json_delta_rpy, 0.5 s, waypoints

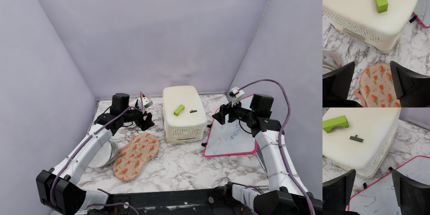R 347 -295 275, 79 46 -41, 49 -87 -2, 73. L 349 74 255, 43 -76 -49, -87 -50 1, 72. Camera -66 15 822, 65 -1 -76, -5 -100 -3

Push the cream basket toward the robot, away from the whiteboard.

{"right": {"position": {"x": 0.9, "y": -0.3, "z": 1.9}, "rotation": {"roll": -0.1, "pitch": -0.4, "yaw": -0.1}}, "left": {"position": {"x": -0.7, "y": 0.0, "z": -0.3}, "rotation": {"roll": 0.1, "pitch": 0.4, "yaw": -0.1}, "grip": 0.80}}
